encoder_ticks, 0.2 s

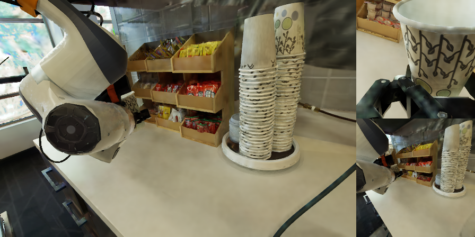R joints -13 -7 -17 -153 90 118 23, 483 -37 131, 65 67 -36, 75 -63 21, 68. Camera 202 -516 338, 66 64 -38, 66 -74 -12
1905,1970,1859,313,3069,3388,2315,68

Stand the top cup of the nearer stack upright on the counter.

1908,2146,1861,358,3104,3306,2348,68
